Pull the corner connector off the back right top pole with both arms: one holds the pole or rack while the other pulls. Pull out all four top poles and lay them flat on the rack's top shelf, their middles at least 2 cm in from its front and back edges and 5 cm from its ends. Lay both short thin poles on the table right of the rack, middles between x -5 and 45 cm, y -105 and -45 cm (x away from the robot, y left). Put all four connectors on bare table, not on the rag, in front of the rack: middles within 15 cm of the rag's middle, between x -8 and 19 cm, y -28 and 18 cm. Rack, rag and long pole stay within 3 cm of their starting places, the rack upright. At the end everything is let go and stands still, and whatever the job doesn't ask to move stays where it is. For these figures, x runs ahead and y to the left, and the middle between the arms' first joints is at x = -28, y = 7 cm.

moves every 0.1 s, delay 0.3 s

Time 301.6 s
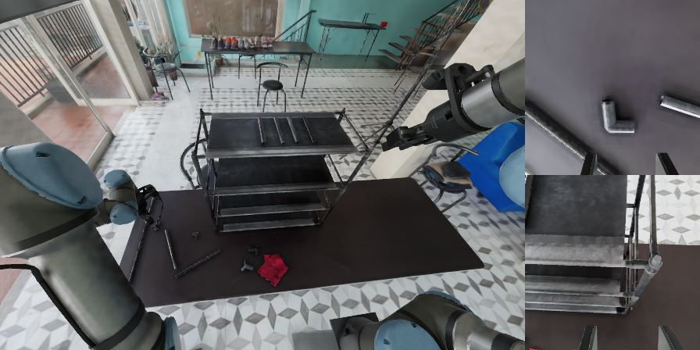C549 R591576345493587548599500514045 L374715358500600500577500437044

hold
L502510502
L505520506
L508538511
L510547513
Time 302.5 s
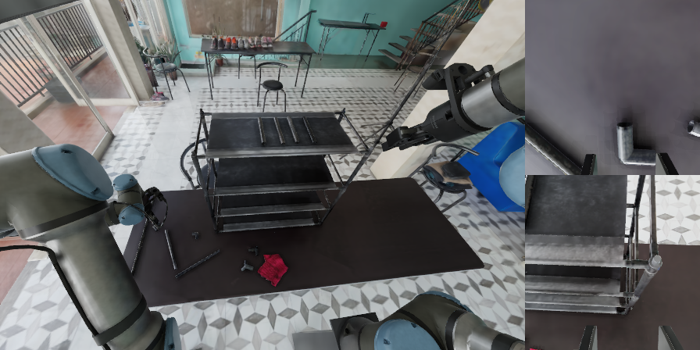C549 R591576345493587548599500514045 L375731363500600500579500438044

L500507501
L500503501
hold
hold
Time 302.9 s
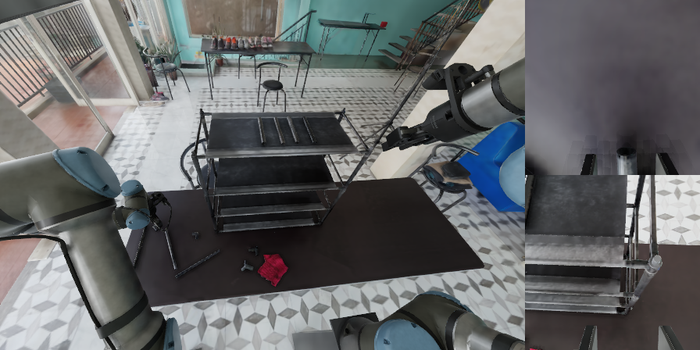C549 R591576345493587548599500514045 L375737363500600500579500438044

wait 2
L501500500500500500460
L501500500500500500460
L501500501500500500460
L501500501500500500475
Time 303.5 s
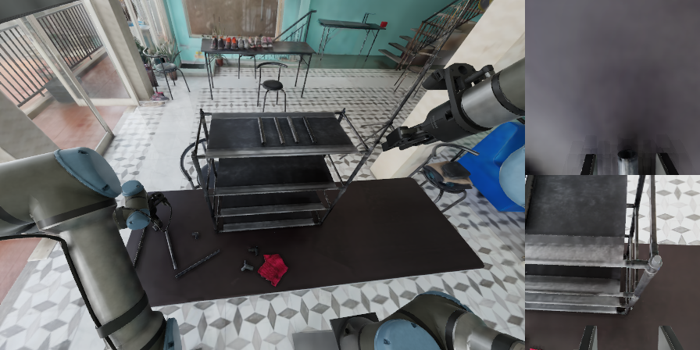C549 R591576345493587548599500514045 L375737363500600500578500438042

L500500501500500500488
L500500499500500500488
L500500499500500500488
hold
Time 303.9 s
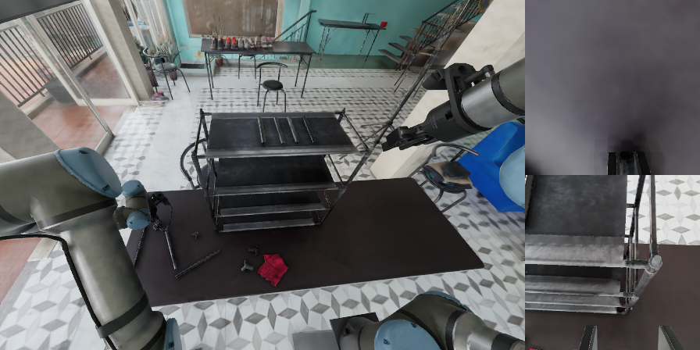C549 R591576345493587548599500514045 L376737363500600500578500438013

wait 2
L502489498
L505479496
L516463487500499500490
L525456480500497500490
L541462467500494500490
L551475460500491500490
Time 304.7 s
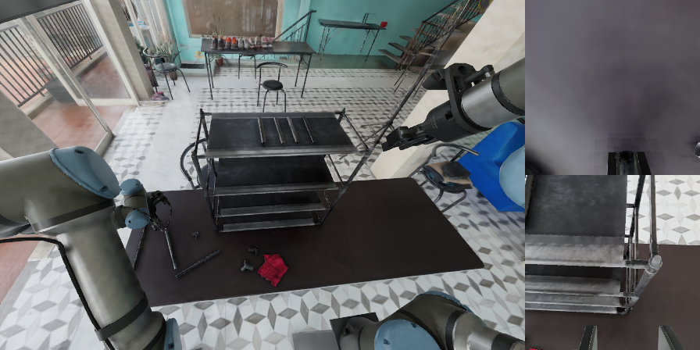C549 R591576345493587548599500514045 L378731361500600500579500438013

L560489455500489500490
L560492455500488500490
L562496456500488500490
L563497458501487500490
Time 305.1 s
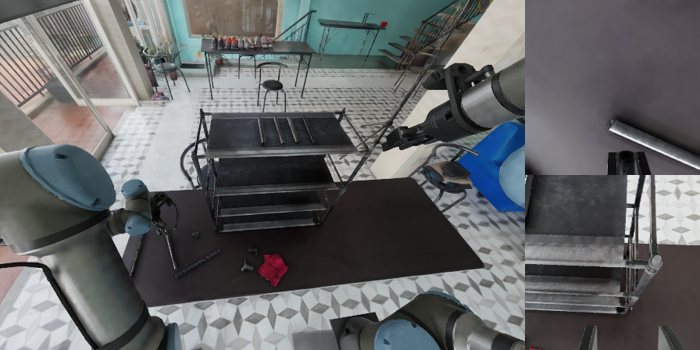C549 R591576345493587548599500514045 L395720347500600500585500447013

L566498461501487500490
L566499462501486500490
L569499465500486500490
L569499467500485500490
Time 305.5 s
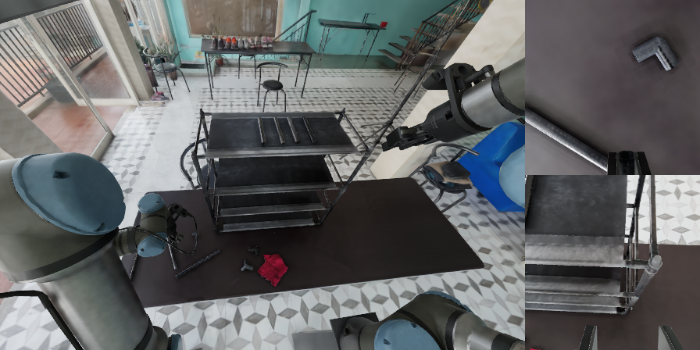C549 R591576345493587548599500514045 L418719331500600500592500461013

L571499471500485500490
L572500473500485500490
L573500475500485500490
L573501475500484500490
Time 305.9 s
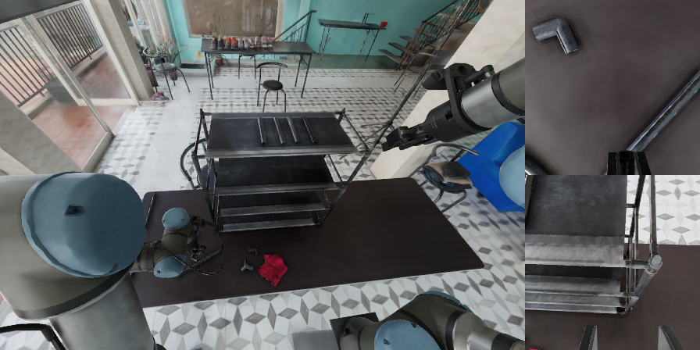C549 R591576345493587548599500514045 L443719318500600500598500480013

L573502476500484500490
L574503476500484500490
L572507478500485500490
L569512478500485500490
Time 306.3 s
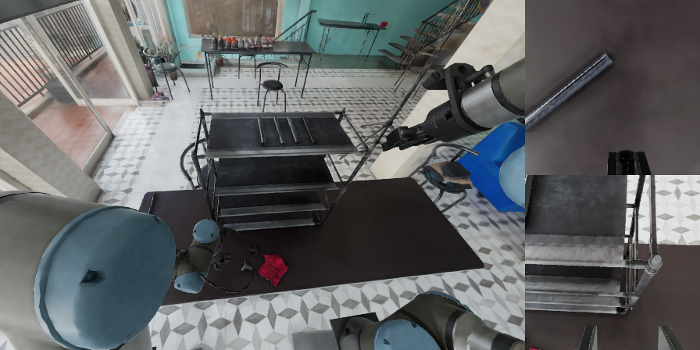C549 R591576345493587548599500514045 L469720309500600500600500500013

L549523485500489500490
L531531490500493500490
L512533497
L506530498
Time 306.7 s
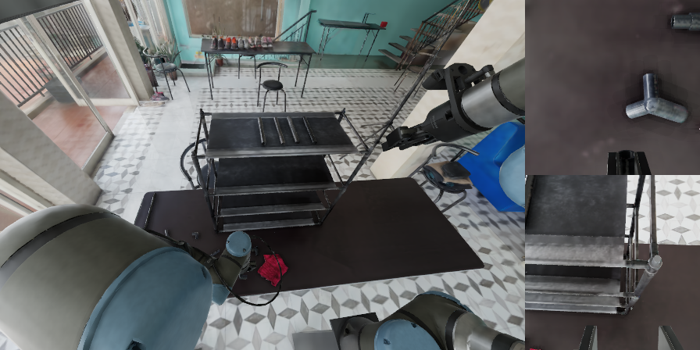C549 R591576345493587548599500514045 L494724301500600500598500518013

L501521500
L501515500
L501506500
L501503500
